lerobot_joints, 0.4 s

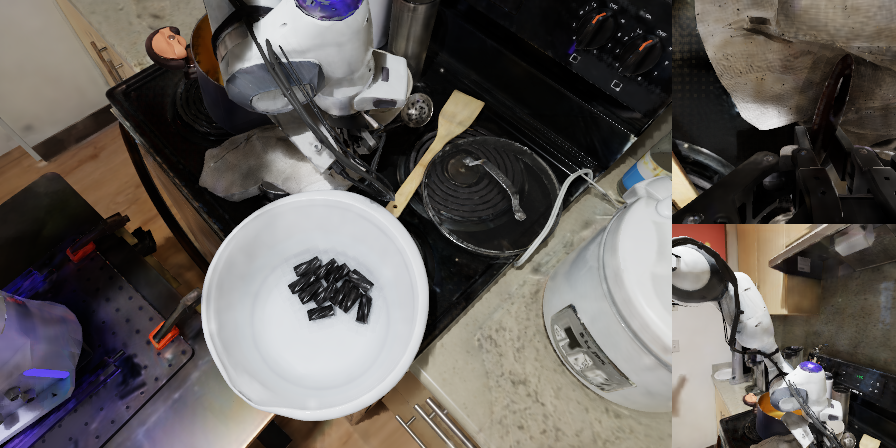R joints -9 24 -3 -131 25 166 -26, 566 -125 45, 21 4 -98, 17 98 8, 16. Camera 187 -409 660, 35 29 -89, 65 -76 0
{"j1.pos": -9.0, "j2.pos": 23.8, "j3.pos": -2.6, "j4.pos": -130.7, "j5.pos": 25.1, "j6.pos": 165.6, "j7.pos": -26.3, "grip.pos": 20}

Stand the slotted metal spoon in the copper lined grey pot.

{"j1.pos": -9.4, "j2.pos": 17.2, "j3.pos": -6.5, "j4.pos": -130.3, "j5.pos": 21.6, "j6.pos": 157.8, "j7.pos": -26.0, "grip.pos": 1}
